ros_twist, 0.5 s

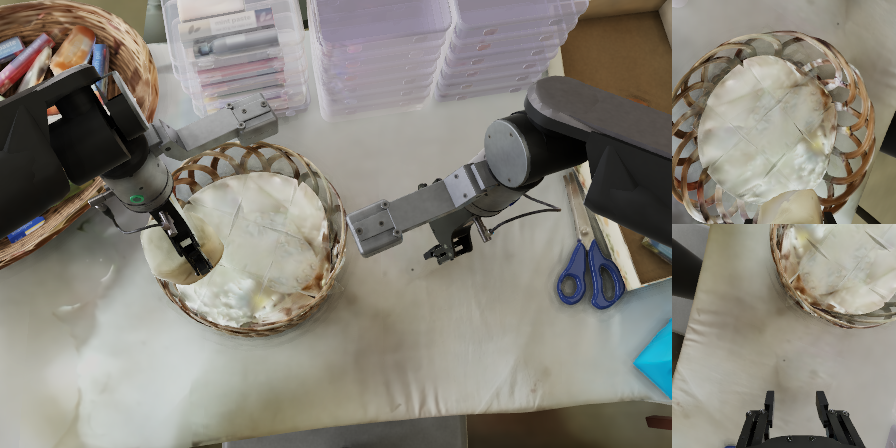R 342 -90 203, -10 24 -96, 94 34 -1, 40. L 342 193 176, -21 -12 -97, -84 -49 24, 68. Camera 165 17 1042, 22 0 -98, -1 -100 0

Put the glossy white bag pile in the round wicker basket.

right_twist: {linear: {x: 0.001, y: -0.004, z: 0.002}, angular: {x: -0.01, y: -0.01, z: 0.00}}
right_gripper: {position: 0.040}
left_twist: {linear: {x: 0.035, y: -0.091, z: -0.051}, angular: {x: 0.01, y: 0.00, z: -0.14}}
left_gripper: {position: 0.027}
